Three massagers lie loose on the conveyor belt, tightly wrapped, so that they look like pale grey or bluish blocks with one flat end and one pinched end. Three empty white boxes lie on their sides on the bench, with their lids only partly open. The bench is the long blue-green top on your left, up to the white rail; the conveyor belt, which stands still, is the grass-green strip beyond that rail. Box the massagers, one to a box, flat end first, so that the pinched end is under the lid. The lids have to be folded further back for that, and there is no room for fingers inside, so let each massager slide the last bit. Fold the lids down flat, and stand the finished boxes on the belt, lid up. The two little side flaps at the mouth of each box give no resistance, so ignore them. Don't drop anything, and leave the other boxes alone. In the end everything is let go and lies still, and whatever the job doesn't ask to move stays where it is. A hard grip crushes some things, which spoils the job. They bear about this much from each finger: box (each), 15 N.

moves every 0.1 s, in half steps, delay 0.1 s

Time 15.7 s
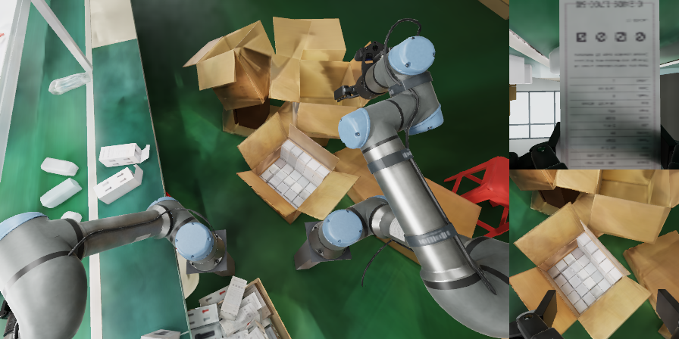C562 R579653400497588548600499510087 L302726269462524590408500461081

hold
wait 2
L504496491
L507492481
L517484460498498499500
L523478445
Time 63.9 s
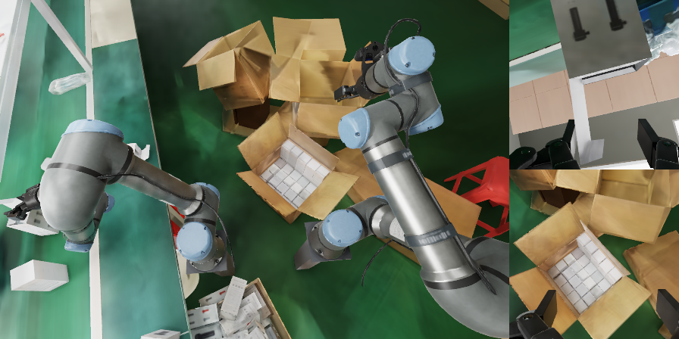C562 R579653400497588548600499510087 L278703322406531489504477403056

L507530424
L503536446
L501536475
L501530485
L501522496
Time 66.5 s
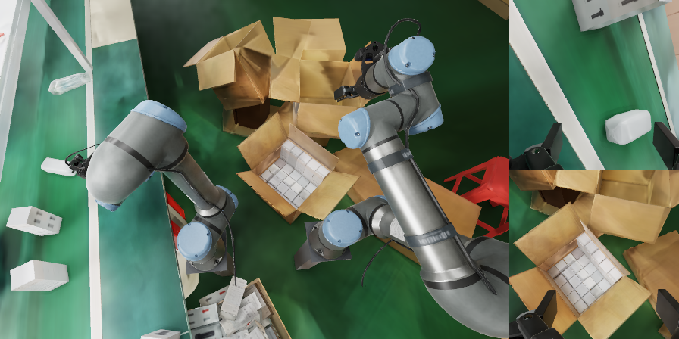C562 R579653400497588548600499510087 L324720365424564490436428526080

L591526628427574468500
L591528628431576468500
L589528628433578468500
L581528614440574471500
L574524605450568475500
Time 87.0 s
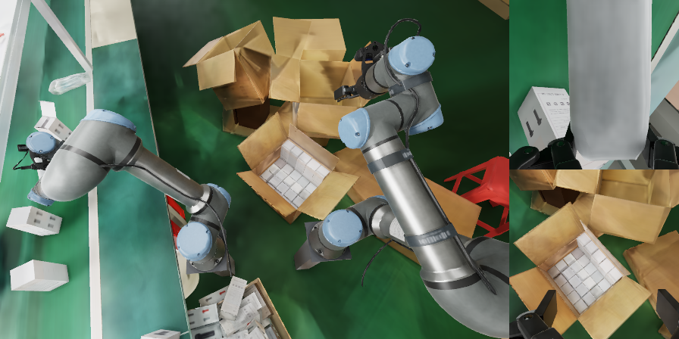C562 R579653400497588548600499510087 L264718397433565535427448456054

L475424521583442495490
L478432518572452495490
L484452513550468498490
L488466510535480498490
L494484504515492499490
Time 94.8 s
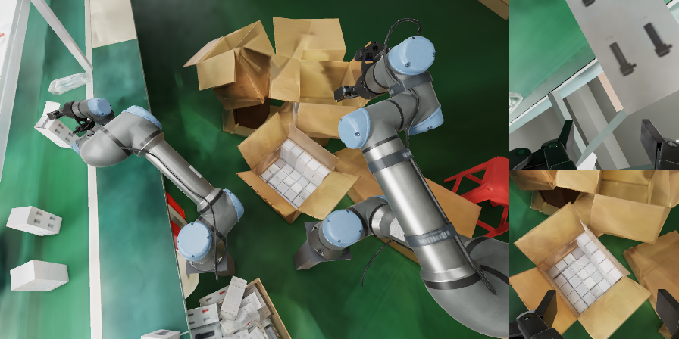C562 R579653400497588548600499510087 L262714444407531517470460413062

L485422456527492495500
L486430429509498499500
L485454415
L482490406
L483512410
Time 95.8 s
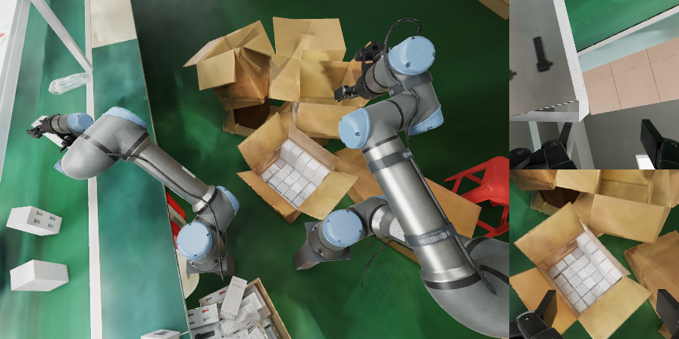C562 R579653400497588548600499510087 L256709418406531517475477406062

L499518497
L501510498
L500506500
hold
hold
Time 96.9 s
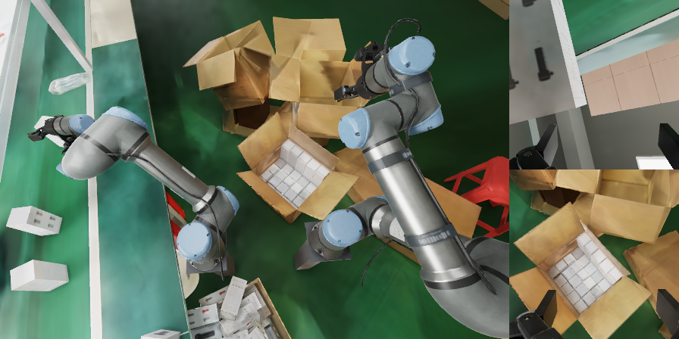C562 R579653400497588548600499510087 L257710417407531517475477406088

L578454487
L562470489
L543478493
L520488497
L511490500
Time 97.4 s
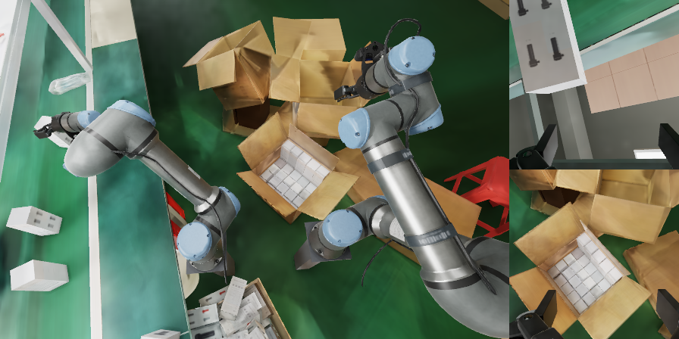C562 R579653400497588548600499510087 L272701415407532517475477406088

L502492501
L502494501
L500496500
hold
hold
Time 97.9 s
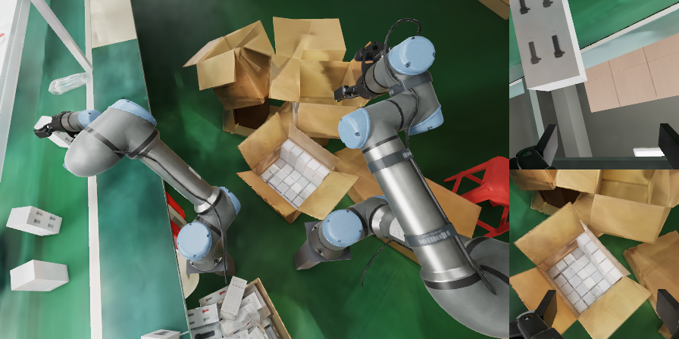C562 R579653400497588548600499510087 L273700415407531517475477406088

hold
hold
hold
hold
hold
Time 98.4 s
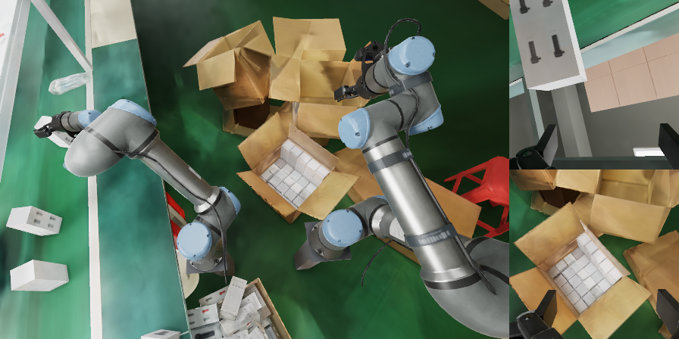C562 R579653400497588548600499510087 L273700415407531517475477406088

hold
hold
hold
hold
hold
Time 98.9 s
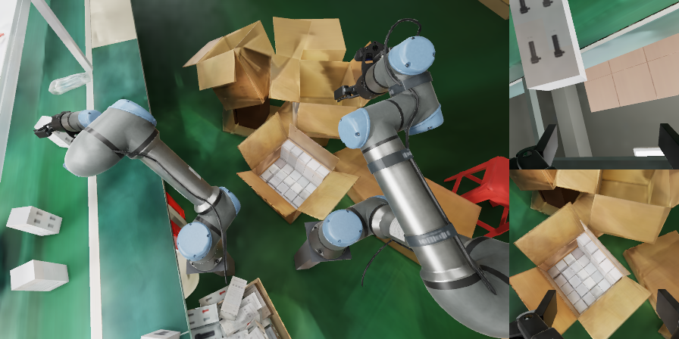C562 R579653400497588548600499510087 L273700415407531517475477406088

done
